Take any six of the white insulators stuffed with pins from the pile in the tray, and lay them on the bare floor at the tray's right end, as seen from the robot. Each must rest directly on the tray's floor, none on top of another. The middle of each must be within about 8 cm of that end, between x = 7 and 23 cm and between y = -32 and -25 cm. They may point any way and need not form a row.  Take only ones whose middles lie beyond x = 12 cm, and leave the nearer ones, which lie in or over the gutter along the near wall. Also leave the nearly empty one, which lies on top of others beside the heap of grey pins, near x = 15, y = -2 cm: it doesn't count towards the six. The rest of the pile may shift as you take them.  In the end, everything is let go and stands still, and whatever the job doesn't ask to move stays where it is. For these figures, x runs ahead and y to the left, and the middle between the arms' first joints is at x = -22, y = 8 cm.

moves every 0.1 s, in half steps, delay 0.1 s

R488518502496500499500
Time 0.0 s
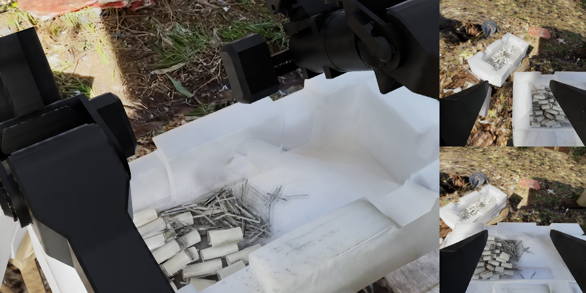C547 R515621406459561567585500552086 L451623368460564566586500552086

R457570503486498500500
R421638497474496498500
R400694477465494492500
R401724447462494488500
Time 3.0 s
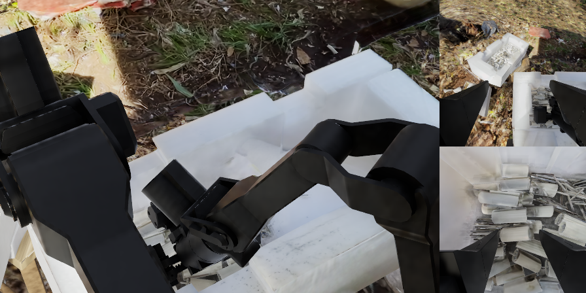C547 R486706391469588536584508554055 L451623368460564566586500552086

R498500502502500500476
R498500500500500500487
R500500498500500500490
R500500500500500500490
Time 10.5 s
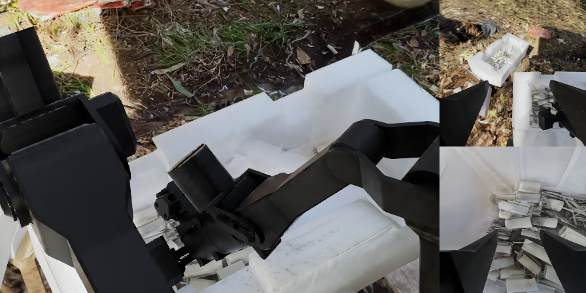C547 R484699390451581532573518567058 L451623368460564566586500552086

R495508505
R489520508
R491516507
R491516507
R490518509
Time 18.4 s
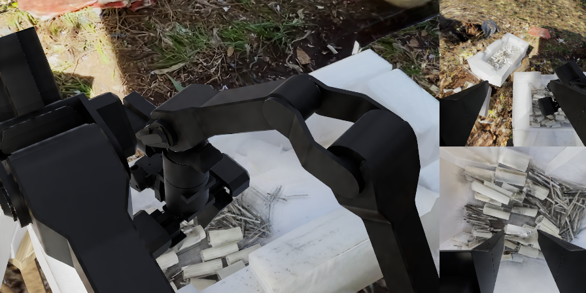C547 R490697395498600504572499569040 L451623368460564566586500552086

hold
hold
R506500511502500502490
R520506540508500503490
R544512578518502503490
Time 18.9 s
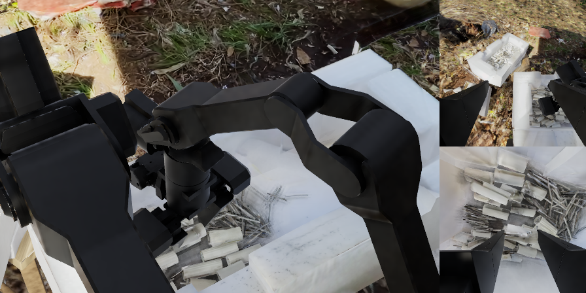C547 R490697397497600505572499569040 L451623368460564566586500552086

R573516609526504502490
R601518626531504499490
R624514634535506496490
R645510627538506490490
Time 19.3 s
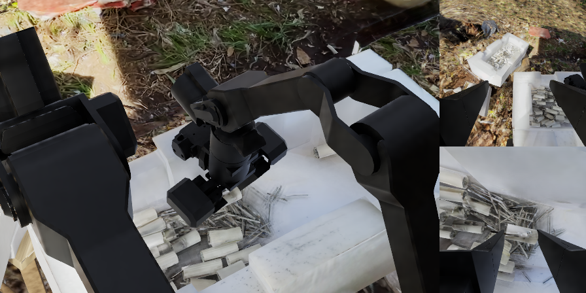C547 R506701418496597522574488566040 L451623368460564566586500552086

R658504613535508485490
R657500591531510483490
R643496566525510484490
R614496543519508485490
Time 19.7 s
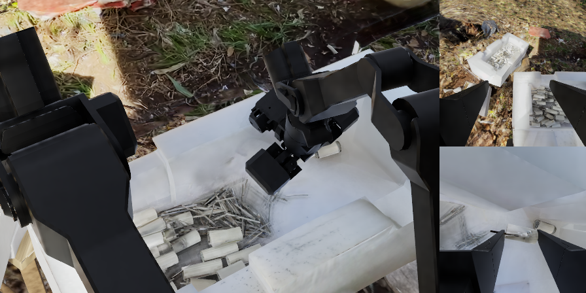C547 R537702439507590544575467557040 L451623368460564566586500552086

R571494524512506490490
R527498509505502495490
R504498501
hold
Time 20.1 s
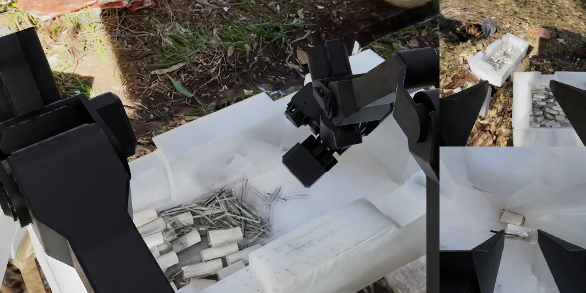C547 R549702444513586550574458552040 L451623368460564566586500552086

hold
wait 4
R500512500
R500522500
R500526498
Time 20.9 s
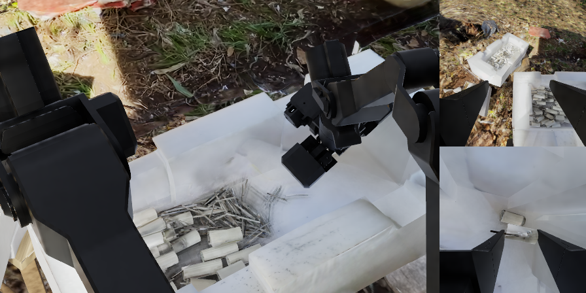C547 R549702444513586550574458552040 L451623368460564566586500552086

R500522500
R500518502
R500514502
R500512500
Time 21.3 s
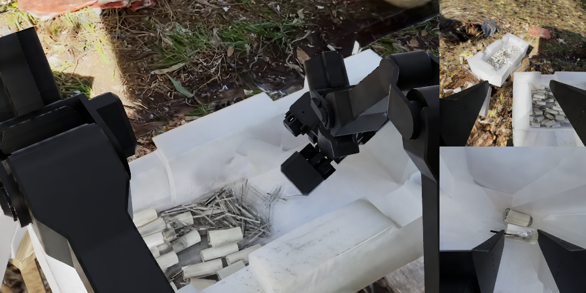C547 R549706444513586550574458552040 L451623368460564566586500552086

R502508500500500500514
R500504500500500500510
R500502498500500500507
R500502498500500500495
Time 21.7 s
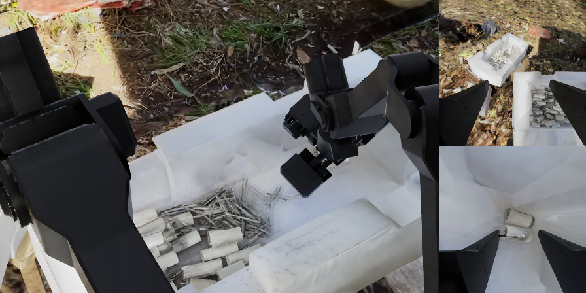C547 R549708444513586550574458552054 L451623368460564566585500552086

hold
hold
hold
hold
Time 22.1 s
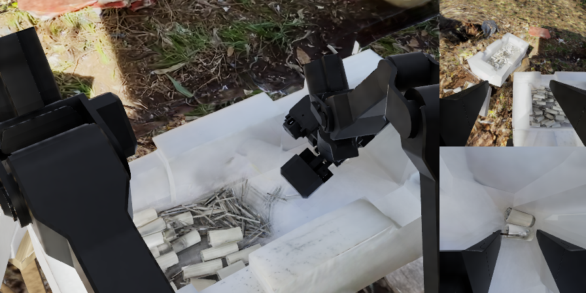C547 R549708444513586550574458552049 L451623368460564566585500552086

hold
R499490496
R497476493
R497474495
R499476494500500500516
R499472492500500500516
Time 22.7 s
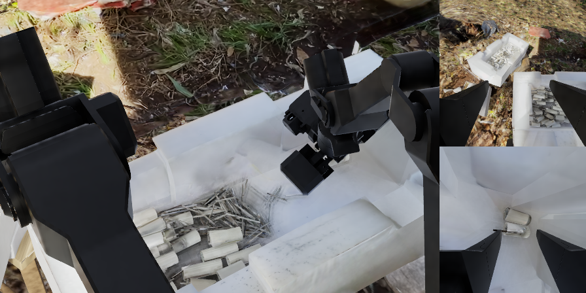C547 R549704443513586550574458552053 L451623368460564566585500552086

R499478494500500500507
R499492496
hold
hold
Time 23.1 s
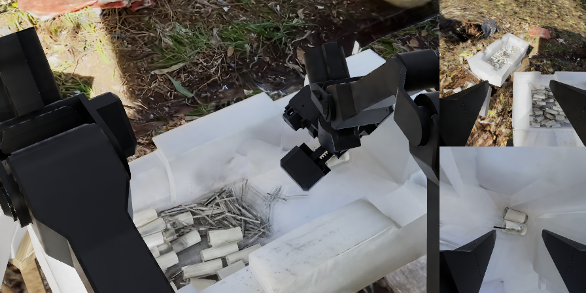C547 R548701442513586550574458553064 L451623368460564566585500552086

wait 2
R494500497500500502500
R479500492497502506500
R456500483496504510500
R436502471493506515500
R420504458491508519500
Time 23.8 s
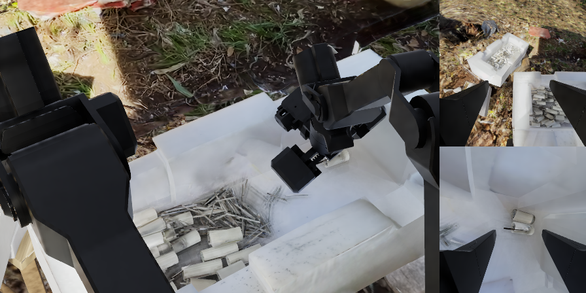C547 R545701440512587548576461552065 L451623368460564566585500552086

R407504448487510520500
R401502437485510518500
R400500429483512517500
R400500419483514517500
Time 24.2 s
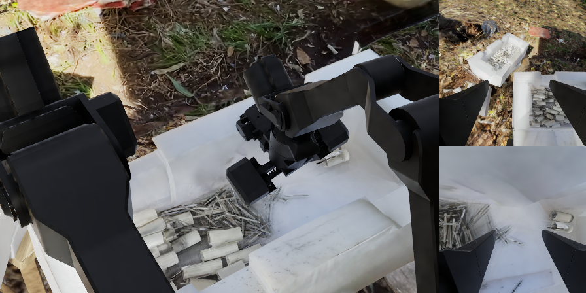C547 R524702428503592539584477549065 L451623368460564566585500552086

R405498411481516517500
R412496404480518513500
R425496404480516509500
R434494408483516507500
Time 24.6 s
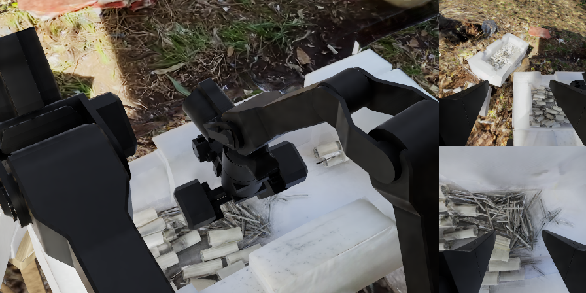C547 R506701410498596527591491541065 L451623368460564566585500552086

R446494412483516505500
R458494424486516502500
R468494436490512500500
R479496454494508501500
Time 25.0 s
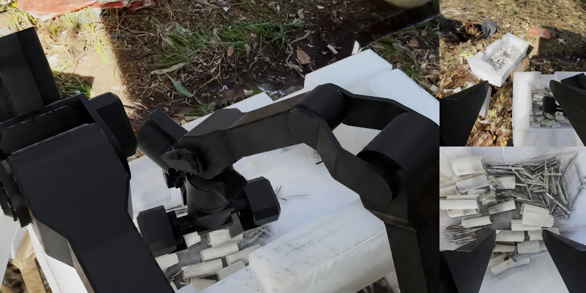C547 R497700395498598517595496532065 L451623368460564566585500552086

R488498472496504501500
R496498489
hold
hold
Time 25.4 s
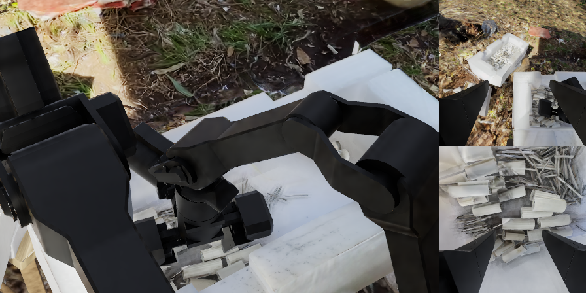C547 R494699389498599514596497529065 L451623368460564566585500552086

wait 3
R500514502
R499524504
R499530504
R502520502
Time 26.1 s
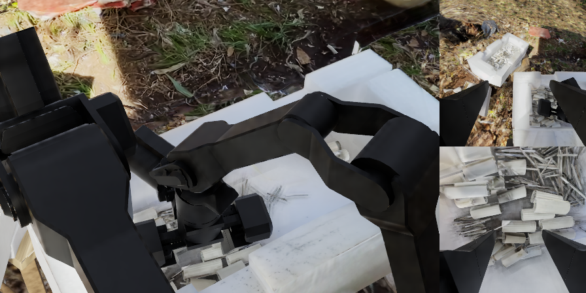C547 R494701389498599514596498529065 L451623368460564566585500552086

R502522502
R499526504
R500522502
R500516502
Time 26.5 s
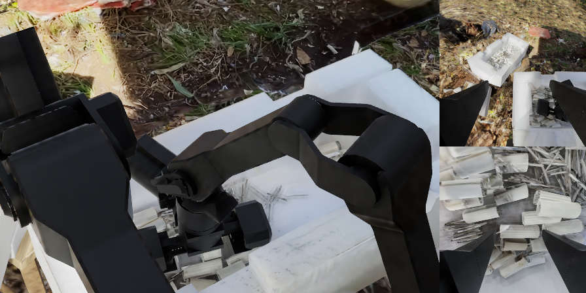C547 R494707390498599515596498528065 L451623368460564566585500552086

R500516502
R502516502
R500510500
R500504500500500500482
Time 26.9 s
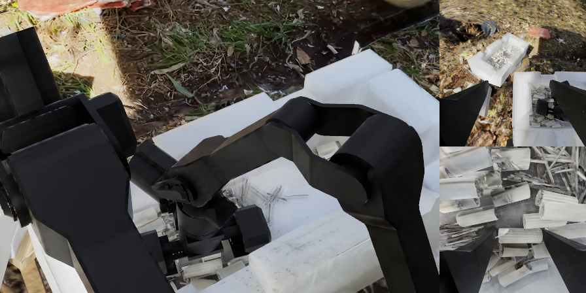C547 R494709390498599515596498529065 L451623368460564566585500552086

R500502500500500500482
R500502498498500500490
R500500498498500500492
R500500498500500500492
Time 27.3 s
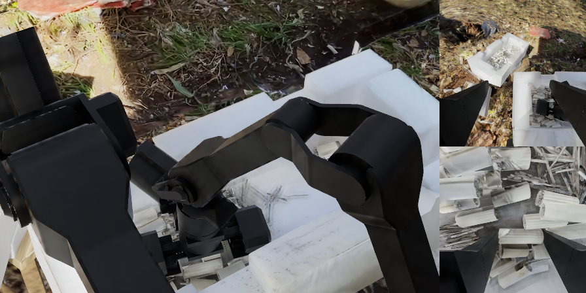C547 R494710390498599514596498529055 L451623368460564566585500552086

R500502500500500498492
R502490498
R501476496
R499470496
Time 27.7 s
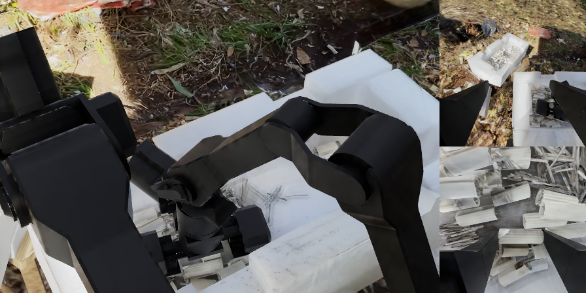C547 R494709390499599514596497529055 L451623368460564566585500552086

R498478498
R500478502
R506476503
R506470503
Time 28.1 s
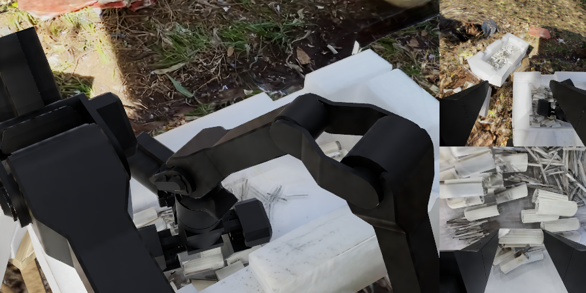C547 R494704389499599514596497529055 L451623368460564566585500552086

R506470503
R504470503
R503468505
R503470505
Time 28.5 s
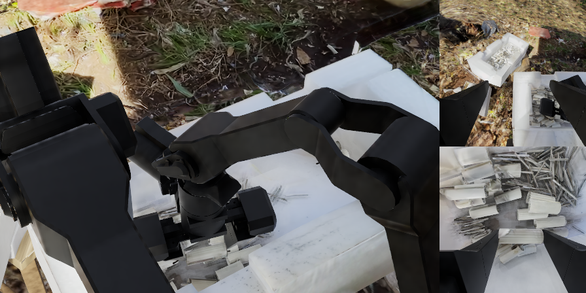C547 R495699390499599514596497528055 L451623368460564566585500552086

R502482502
R502494502
hold
hold
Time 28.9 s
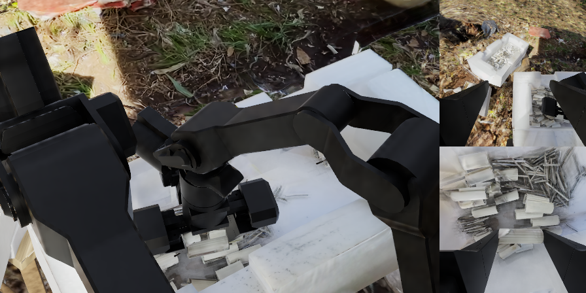C547 R496695390499599514596497528055 L451623368460564566585500552086

R503500509
R512504526504496501490
R524508551508494501490
R539514573512494500490
R556516592515494496490
